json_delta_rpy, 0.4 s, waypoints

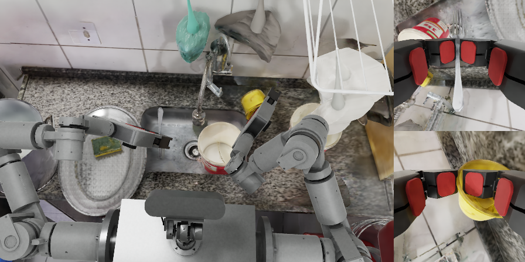R 618 -275 103, 81 -34 -48, -34 40 -85, 2. L 410 135 133, 32 -37 -87, 42 88 -22, 2. Camera -129 -34 1334, 43 2 -90, 6 -100 0

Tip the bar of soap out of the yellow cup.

{"right": {"position": {"x": -8.7, "y": -15.1, "z": -8.4}, "rotation": {"roll": 14.9, "pitch": -4.7, "yaw": -9.6}, "grip": 0.00}, "left": {"position": {"x": -1.5, "y": -1.5, "z": -0.9}, "rotation": {"roll": 0.0, "pitch": 0.1, "yaw": -0.1}, "grip": 0.00}}
